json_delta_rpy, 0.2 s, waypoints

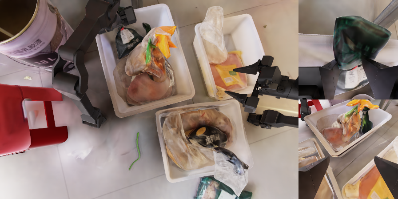R 152 -128 287, 32 69 -65, 91 -41 1, 86. L 480 329 141, 51 3 -86, 28 -95 14, 34. Camera 38 197 723, 11 -4 -99, 0 -100 4

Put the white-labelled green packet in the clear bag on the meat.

{"right": {"position": {"x": 0.0, "y": -0.2, "z": -0.1}}, "left": {"position": {"x": -4.4, "y": 2.6, "z": 9.0}, "rotation": {"roll": -0.3, "pitch": 0.1, "yaw": 0.4}, "grip": 0.00}}
